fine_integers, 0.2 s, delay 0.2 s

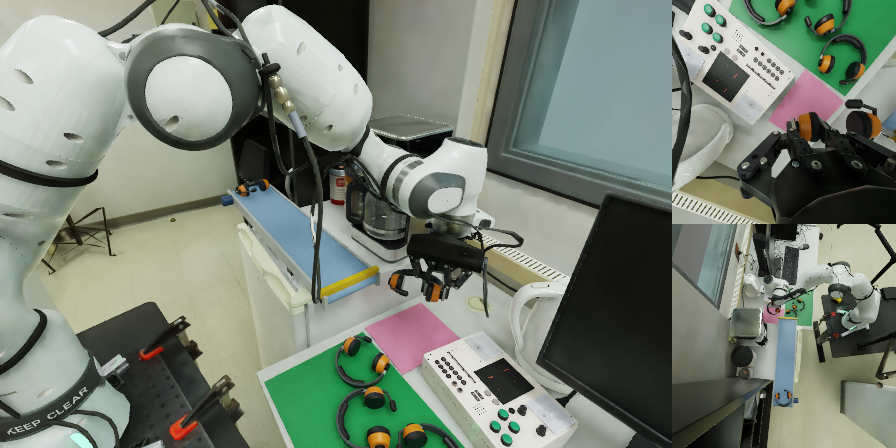R 654 -234 192, -1 1 -100, -37 93 1, 35. Camera 106 -503 697, 59 64 -50, 73 -68 -1
65445,-23400,19185,5878,-30728,-137,3516

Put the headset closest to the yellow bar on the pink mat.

66852,-23447,18992,6262,-30769,-53,40
